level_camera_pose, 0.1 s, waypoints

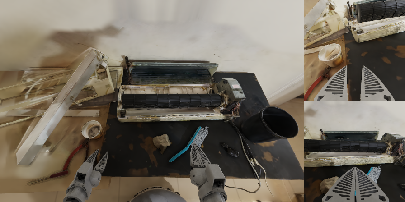R 222 609 101, 2 50 86, 100 0 -2, 0. L -238 721 79, 7 66 74, 97 12 -20, 41. Base. Camera 798, 3 87 49, 100 -4 0
R556652275502550586600500498000 L441680270507566574597512480041 B500500500

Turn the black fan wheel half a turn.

R556652275502551586600500497000 L440680270507567574597512481042 B515498504
